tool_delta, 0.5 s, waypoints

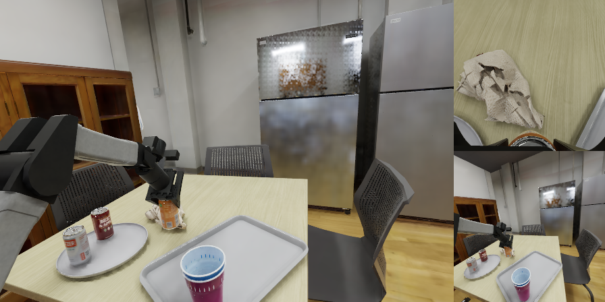R -219 331 683, 13 72 68, 98 0 -20, 55. Camera 452, -2 23 97, 100 8 0

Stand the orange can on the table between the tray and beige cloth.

R524553530493504506490
